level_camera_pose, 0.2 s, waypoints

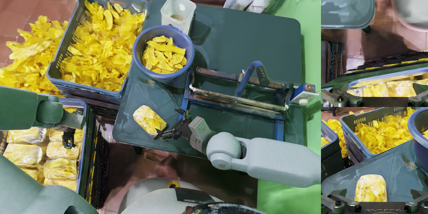R 16 865 253, -56 66 51, 70 4 72, 103. L -325 937 215, 1 100 1, -19 1 -98, 103. Camera 1027, 0 94 33, 100 0 0
R504716313444566551570504572103 L419734304501600501481501402103

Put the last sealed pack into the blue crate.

R507715311444566550569504572103 L428732306502600502475502403103
